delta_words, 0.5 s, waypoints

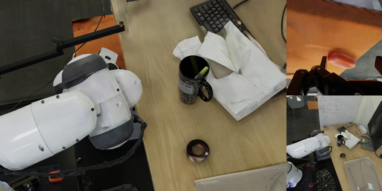R -203 1201 870, -28 77 57, -90 -1 -43, 86. Camera 1011, 0 84 53, 100 0 0

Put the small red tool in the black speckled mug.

R left 13 down 23 away 59 tipaway 3 cw 2 close 1
